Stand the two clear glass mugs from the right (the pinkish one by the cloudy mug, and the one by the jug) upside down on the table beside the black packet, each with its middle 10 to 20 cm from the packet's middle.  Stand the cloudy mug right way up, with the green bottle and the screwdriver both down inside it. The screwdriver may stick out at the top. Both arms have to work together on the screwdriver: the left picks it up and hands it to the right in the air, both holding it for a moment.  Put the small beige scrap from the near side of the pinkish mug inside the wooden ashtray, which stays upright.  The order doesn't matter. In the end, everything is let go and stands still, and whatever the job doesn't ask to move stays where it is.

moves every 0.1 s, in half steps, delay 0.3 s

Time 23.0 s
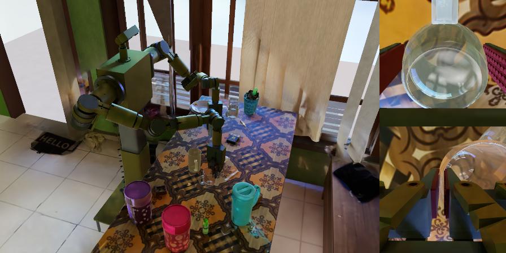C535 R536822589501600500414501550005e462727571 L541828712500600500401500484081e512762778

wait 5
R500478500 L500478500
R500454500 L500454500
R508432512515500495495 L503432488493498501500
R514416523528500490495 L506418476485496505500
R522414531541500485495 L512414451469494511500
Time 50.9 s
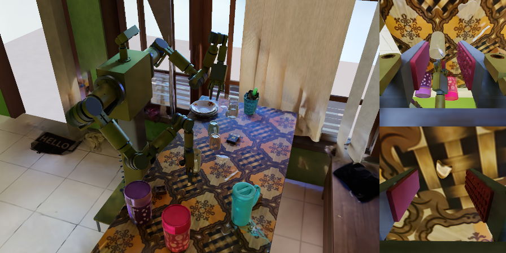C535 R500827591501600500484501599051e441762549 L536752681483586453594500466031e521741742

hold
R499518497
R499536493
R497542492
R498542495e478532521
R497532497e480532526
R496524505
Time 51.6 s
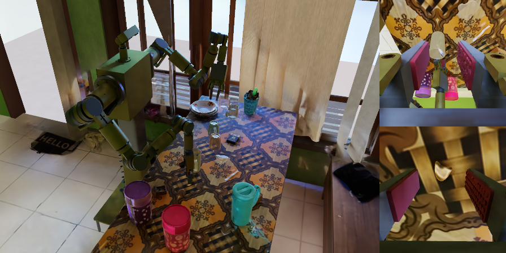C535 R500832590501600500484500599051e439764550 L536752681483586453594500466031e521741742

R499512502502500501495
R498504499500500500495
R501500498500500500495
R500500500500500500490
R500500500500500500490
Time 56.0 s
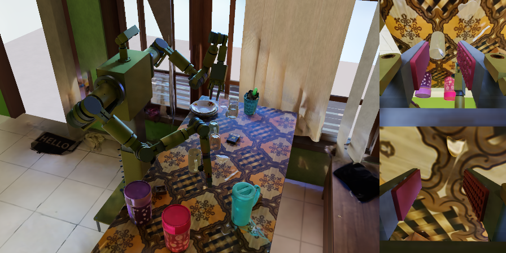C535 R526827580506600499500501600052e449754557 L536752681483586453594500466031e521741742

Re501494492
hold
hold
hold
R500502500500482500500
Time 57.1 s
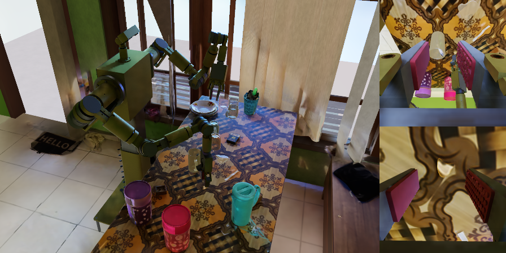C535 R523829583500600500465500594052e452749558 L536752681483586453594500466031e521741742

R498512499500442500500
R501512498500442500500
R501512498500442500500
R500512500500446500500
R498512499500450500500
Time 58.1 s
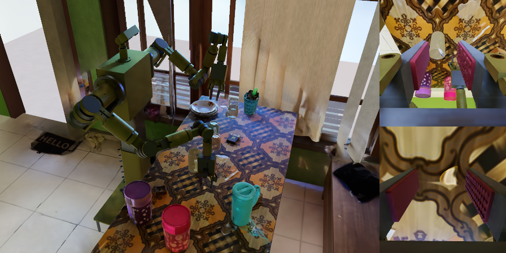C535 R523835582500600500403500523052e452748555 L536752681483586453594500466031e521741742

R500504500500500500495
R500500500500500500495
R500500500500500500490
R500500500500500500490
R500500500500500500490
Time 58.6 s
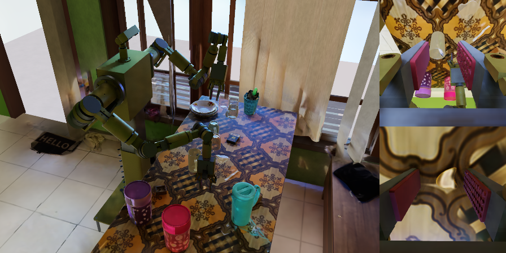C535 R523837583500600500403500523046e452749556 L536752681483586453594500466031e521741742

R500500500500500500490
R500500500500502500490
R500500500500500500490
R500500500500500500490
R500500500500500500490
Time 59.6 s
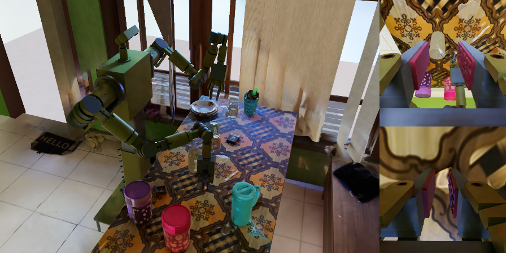C535 R523837583501600500403500523012e452749556 L536752681483586453594500466031e521741742

R500500500500500500495
hold
hold
hold
R500500500500500500505
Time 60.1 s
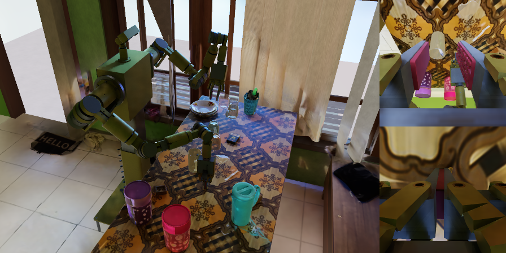C535 R523837583501600500403500523000e452749556 L536752681483586453594500466031e521741742

hold
hold
hold
R498500499500500500540
R500500500500500500540
R500500500500500500540
R500500500500500500522
R500500500500500500510
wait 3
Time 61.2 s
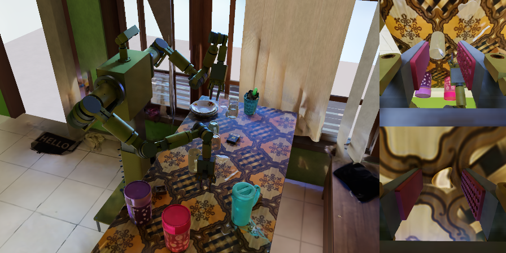C535 R523837583500600500403500523045e452749556 L536752681483586453594500466031e521741742

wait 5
R500504500
R500506500
R500504500500500500495
R500502500500500500495
R500502500500500500495
R500500500500500500494
R500500500500500500494
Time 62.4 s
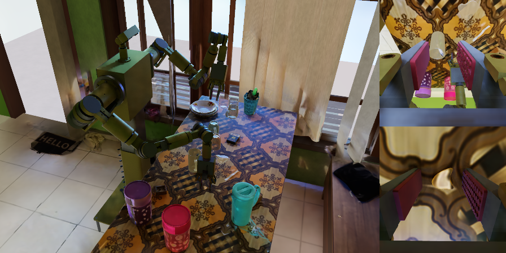C535 R523838582501600500403500524042e452750556 L536752681483586453594500466031e521741742

R500500500500500500495
R500500500500500500494
R500500500500500500494
R500500500500500500495
R500500500500500500494
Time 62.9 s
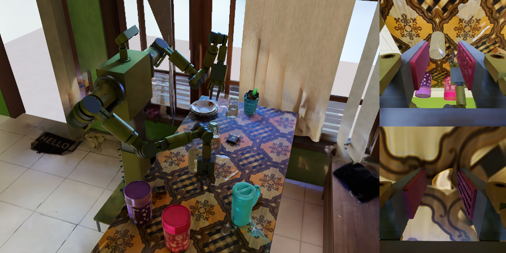C535 R523838582501600500403501524035e452750556 L536752681483586453594500466031e521741742

R500500500500500500494
R500500500500500500495
R500500500500500500494
R500500500500500500494
R500500500500500500495
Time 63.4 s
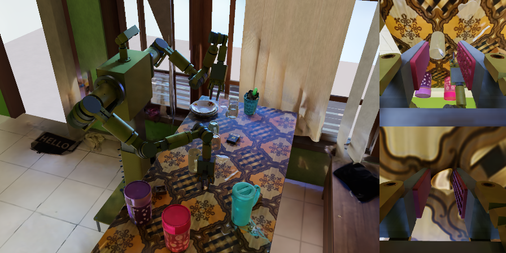C535 R523838582501600500403501524024e452750556 L536752681483586453594500466031e521741742

R500500500500500500507
hold
hold
hold
hold
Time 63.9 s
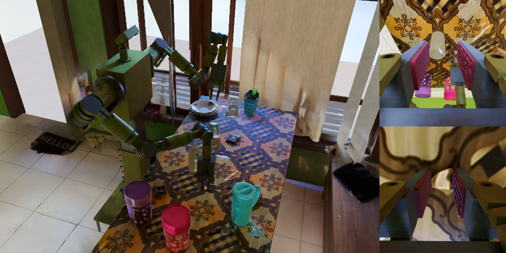C535 R523838582501600500403501524024e452749556 L536752681483586453594500466031e521741742

R501478498
R503458499
R532456490501524487500
R562456476501548477500
R577466467504558469500
R587472463508564464500
R588476461515566465500
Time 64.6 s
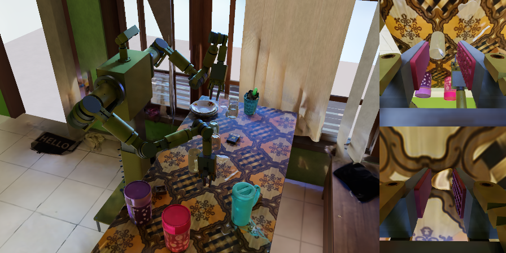C535 R529830580509600499409508540024e451750554 L536752681483586453594500466031e521741742

R590474462517566464500
R587474463522564464500
R586476464526560463500
R587476463532560464500
R587476463535558463500
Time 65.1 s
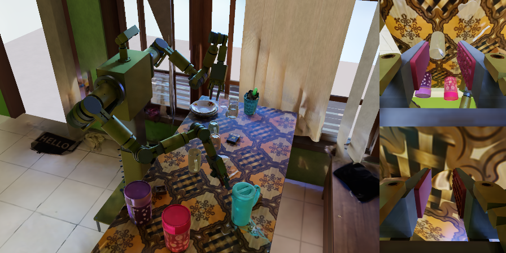C535 R554822571542591497457522587024e446756552 L536752681483586453594500466031e521741742

R564484470529542473500
R543490481521526481500
R522494490511514489500
R503502499
hold
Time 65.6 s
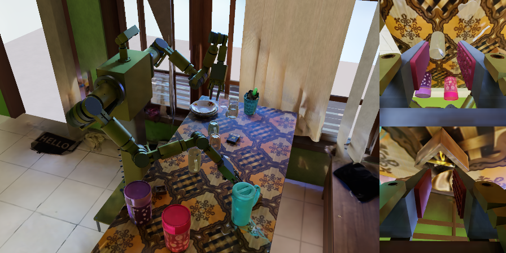C535 R574815562566575496504501600024e442762555 L536752681483586453594500466031e521741742

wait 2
R513508499
R525516497
R533522499
R536526498
R531524498e529460503
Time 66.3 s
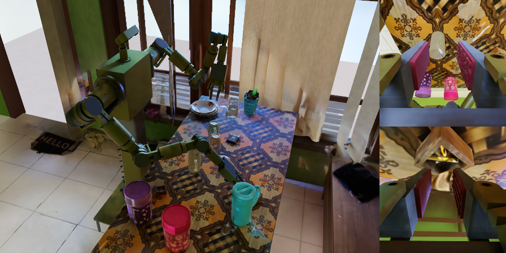C535 R577818561566575496506500600024e444760556 L536752681483586453594500466031e521741742

R525522497e528460501
R515520495
R507520499
R504510502500500500514
R502502501500500500507
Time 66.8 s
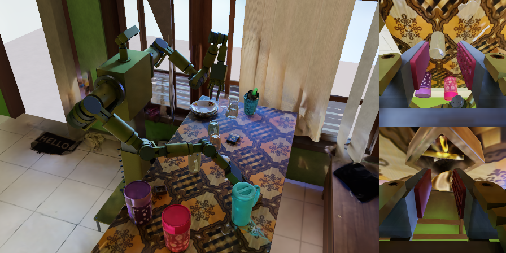C535 R584825560566575496506500600024e449753558 L536752681483586453594500466031e521741742

R500500500500500500505
hold
hold
hold
hold
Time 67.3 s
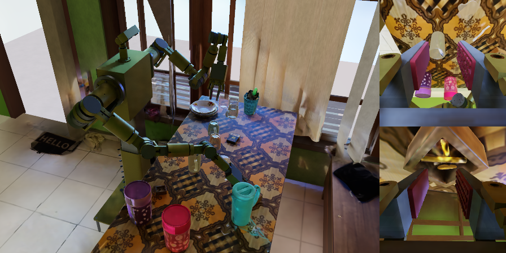C535 R584826561566575496506500600031e450752559 L536752681483586453594500466031e521741742

hold
hold
hold
R493484501
R485468500
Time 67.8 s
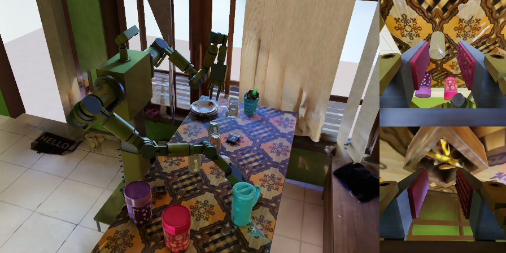C535 R584826561566575496506500600031e449753558 L536752681483586453594500466031e521741742

R472456499
R459452500
R446452504
R438454502e460534462
R447464502e467524469
R461472501
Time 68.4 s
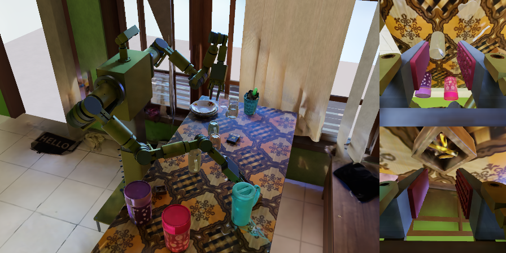C535 R576814562566575496506500600031e444759553 L536752681483586453594500466031e521741742

R478486500
R494498498
hold
hold
hold
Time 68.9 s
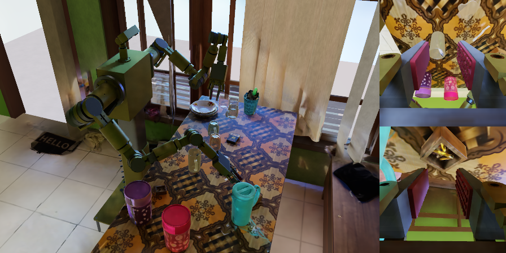C535 R568807562566575497505500600031e438764548 L536752681483586453594500466031e521741742

hold
hold
hold
hold
hold
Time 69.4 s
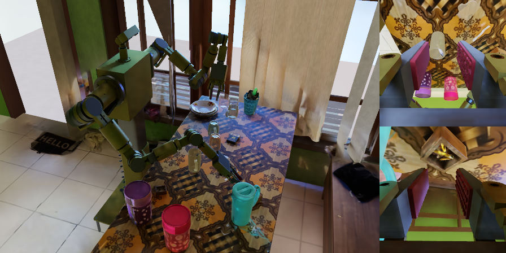C535 R568807562566575497505500600031e438764548 L536752681483586453594500466031e521741742

hold
hold
hold
hold
hold
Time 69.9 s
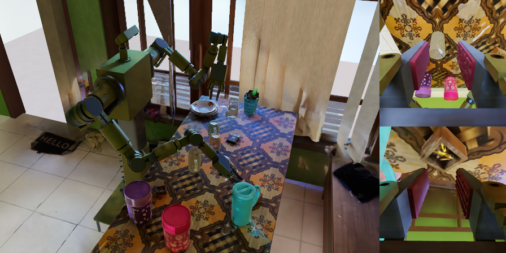C535 R568807562566575497505500600031e438764548 L536752681483586453594500466031e521741742

done
